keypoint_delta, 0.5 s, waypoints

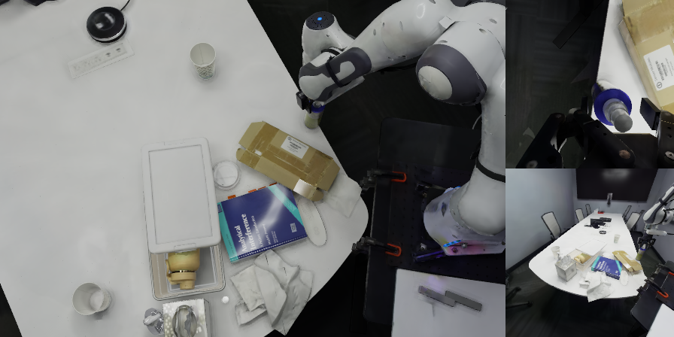R 199 1336 638, 12 98 -18, -84 0 -54, 70. Camera 1483, 0 95 31, 100 0 0

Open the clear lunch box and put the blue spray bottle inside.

R496518505504500504496500500
